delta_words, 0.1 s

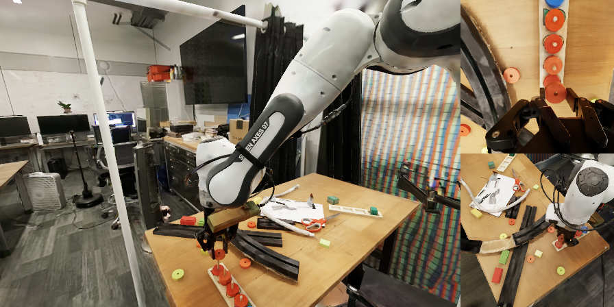R -46 432 512, 2 100 -1, -85 1 -52, 35. Camera 518, -1 24 97, 100 3 0

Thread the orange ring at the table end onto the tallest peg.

R left 3 down 2 away 3 tipleft 1 close 35
